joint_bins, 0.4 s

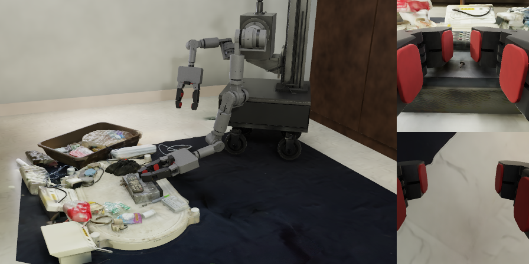R joints 156 -82 24 46 -107 75 -49, 573 -156 164, 5 30 -95, 99 -17 0, 106. L joints -90 -86 117 -17 -71 -71 14, 542 765 68, 75 63 -19, 63 -77 -5, 33. Torso joints 43. Base. Camera -176 2415 953, 23 -91 -34, -97 -25 0

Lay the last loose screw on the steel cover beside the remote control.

125 127 128 124 128 123 125 255 131 126 128 128 128 125 128 192 139 128 128 128
